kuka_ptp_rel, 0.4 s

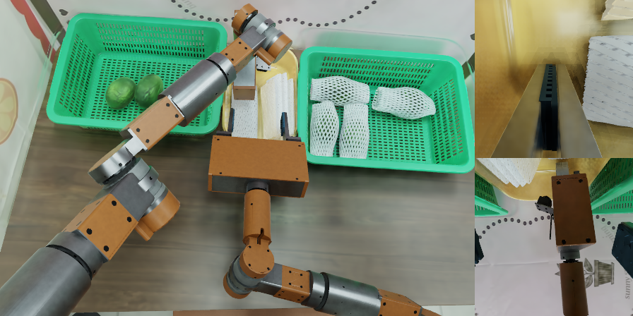R joints 118 -115 20 72 -47 -86 75, 503 49 155, 92 -7 -38, 8 100 3, 88. L joints -145 -110 142 -30 -24 71 48, 679 63 26, 24 -5 -97, -97 4 -24, 0. Camera 186 106 823, 34 -3 -94, -2 -100 2

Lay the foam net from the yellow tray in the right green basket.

R: PTP_REL {A1 -0.65, A2 -0.10, A3 -1.95, A4 -1.34, A5 0.01, A6 0.77, A7 0.46}
